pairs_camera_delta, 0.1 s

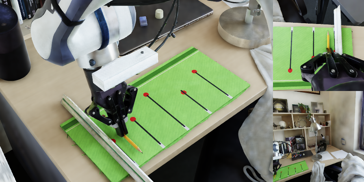R -34 86 860, 25 88 40, -77 43 -47, 6. Camera 701, -1 -70 -71

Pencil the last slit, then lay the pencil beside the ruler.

position x=+3 y=-5 z=+9 rotation rx=+1.2 ry=+1.3 rz=-2.0 grip=-6
